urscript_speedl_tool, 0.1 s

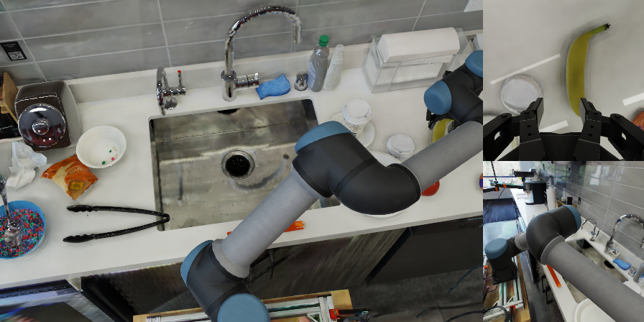R 601 1241 799, 0 100 0, 97 0 -23, 46. Camera 1531, 0 88 48, 100 0 0

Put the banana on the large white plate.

speedl(in_tool([0.001, 0.065, 0.093, 0.00, 0.00, 0.00]), a=5)
rq_move(116)
